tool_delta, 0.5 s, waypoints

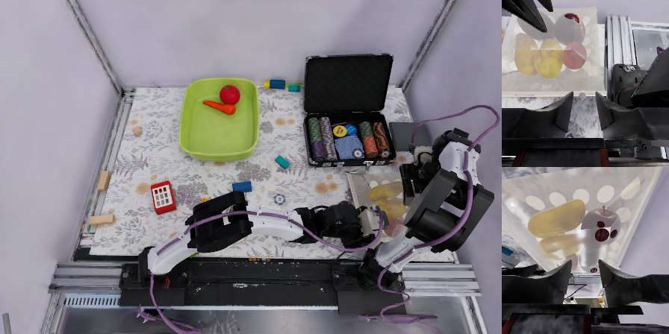R 476 860 389, 1 100 8, 100 -1 -1, 59. L 319 891 289, 90 44 5, 7 -3 -100, 49. Camera 950, -2 86 51, 100 2 0

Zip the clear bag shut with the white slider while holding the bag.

R526501515501511501501 L484502502500495498501
